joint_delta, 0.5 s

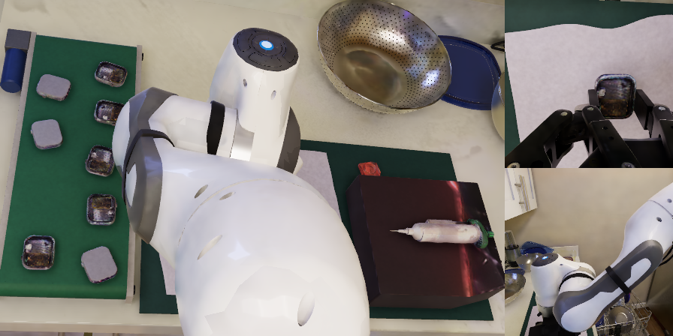R joints 55 16 14 -116 -8 133 79, 557 -221 61, 0 -2 -100, 100 -7 0, 39. Camera 145 -9 859, 49 -30 -82, -16 -96 25

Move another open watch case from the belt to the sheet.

R492551489512499535492462
